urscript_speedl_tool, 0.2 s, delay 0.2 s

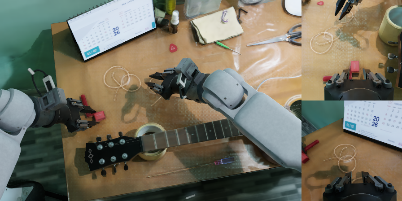R -4 1058 418, -60 71 38, 53 0 84, 25. L -162 1070 307, 52 83 17, 33 -1 -94, 35. Camera 1092, 0 95 32, 100 0 0

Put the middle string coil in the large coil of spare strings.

speedl(in_tool([0.000, 0.000, 0.000, 0.00, 0.00, 0.00]), a=5) # right
rq_move(186) # right
speedl(in_tool([0.055, -0.110, 0.037, 0.59, 0.08, -0.85]), a=5) # left
rq_move(188) # left
